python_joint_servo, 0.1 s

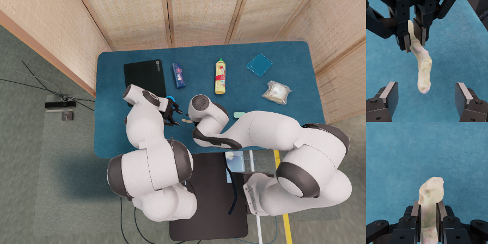R joints 17 13 25 -136 -12 149 85, 376 95 103, 2 1 -100, -98 -19 -2, 14. L joints -15 8 24 -142 -46 114 106, 386 186 125, -22 -66 -71, -95 31 1, 53. Camera 125 168 1183, 22 -1 -98, -5 -100 0
right.servo_j([0.289, 0.233, 0.435, -2.381, -0.206, 2.605, 1.491])
right.gripper.move(0.014)
left.servo_j([-0.254, 0.145, 0.422, -2.471, -0.804, 1.995, 1.849])
left.gripper.move(0.053)

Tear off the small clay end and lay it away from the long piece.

right.servo_j([0.264, 0.204, 0.453, -2.373, -0.161, 2.553, 1.426])
right.gripper.move(0.000)
left.servo_j([-0.260, 0.147, 0.410, -2.476, -0.842, 2.008, 1.851])
